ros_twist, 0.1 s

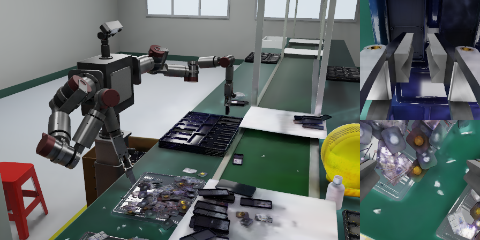R 318 -476 93, 32 -2 -95, 60 -77 22, 83. L 448 660 37, 0 0 -100, 1 -100 0, 14. Camera 937 -1617 820, -32 88 -34, 94 34 0

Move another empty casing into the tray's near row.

right_twist: {linear: {x: 0.000, y: 0.000, z: 0.000}, angular: {x: 0.00, y: 0.00, z: 0.00}}
right_gripper: {position: 0.083}
left_twist: {linear: {x: -0.006, y: 0.000, z: -0.008}, angular: {x: 0.00, y: 0.00, z: 0.00}}
left_gripper: {position: 0.016}
